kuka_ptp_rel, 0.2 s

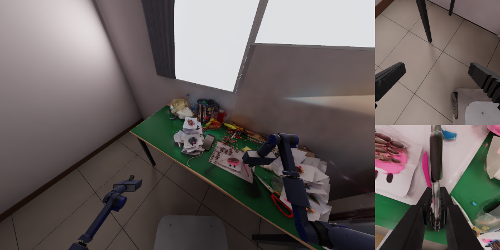R joints -59 76 94 -104 13 117 2, 506 -401 59, 2 -1 -100, -5 -100 1, 10. L joints 75 88 -78 -81 8 45 -17, 463 437 -138, 56 1 -83, 1 -100 0, 82. Base. Camera 176 0 746, 72 3 -69, 2 -100 -2

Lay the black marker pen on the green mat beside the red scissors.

R: PTP_REL {A1 -3.51, A2 -4.39, A3 -10.51, A4 -6.67, A5 6.10, A6 -1.28, A7 -4.88}
R: GRIP(4.3)
SET_base({forward 0.1, left 0.1, turn_left 0.05})
